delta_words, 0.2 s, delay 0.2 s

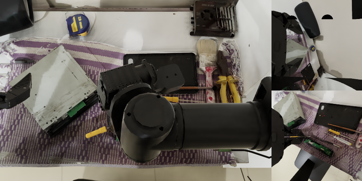R -54 742 143, -19 98 -8, 37 0 -93, 2. L -280 646 263, 35 58 74, 91 -2 -41, 108. Camera 797, 0 95 30, 100 0 0

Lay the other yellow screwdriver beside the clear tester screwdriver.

R right 52 up 4 away 7 cw 7 close 2
